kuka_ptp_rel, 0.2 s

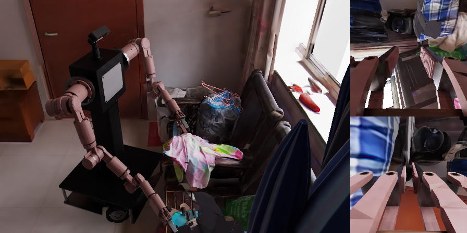R joints -75 90 105 -37 65 -35 -135, 629 -562 308, 79 -56 -26, 21 -15 97, 9. L joints -111 -107 144 -91 31 49 48, 520 -67 543, 70 -64 -33, -24 23 -94, 38. Camera 939 -1419 1594, -28 78 -56, 94 34 0

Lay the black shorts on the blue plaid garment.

R: PTP_REL {A1 2.02, A2 -0.42, A3 -1.16, A4 5.36, A5 -1.62, A6 -1.89, A7 4.04}
R: GRIP(0.3)
L: PTP_REL {A1 0.02, A2 -0.03, A3 -0.03, A4 0.00, A5 0.00, A6 0.00, A7 0.06}
L: GRIP(39.7)
